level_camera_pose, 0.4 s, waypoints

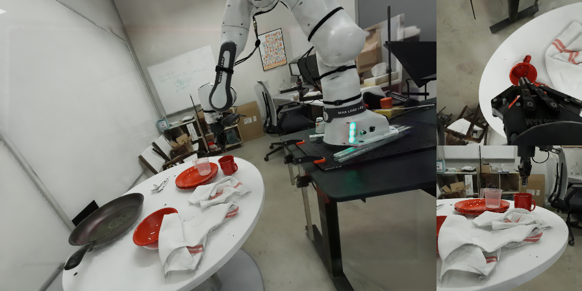R -61 300 834, -2 100 3, -44 2 -90, 3. Camera 428, -9 30 95, 95 30 0
R485575459498600503456502410003

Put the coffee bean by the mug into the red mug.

R483577457500600500455500411000
